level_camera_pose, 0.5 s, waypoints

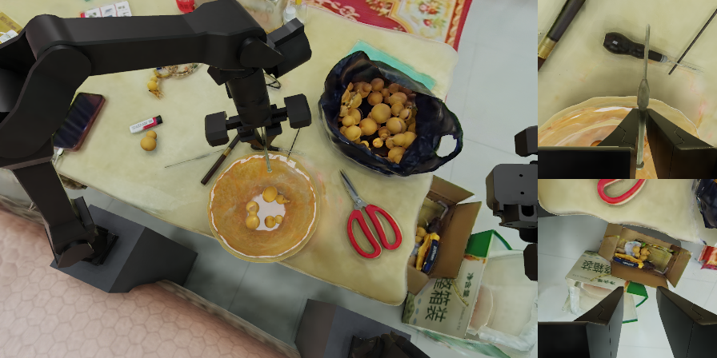R 337 379 101, 6 100 8, 20 -9 98, 25. L -14 481 275, 14 98 -11, 98 -12 17, 4. Camera 568, -1 92 38, 100 1 0
R584595275506600508520491598025 L496620319514598489598488517004

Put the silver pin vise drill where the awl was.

R584595275506600508519491598026 L533624308523597493587482546000
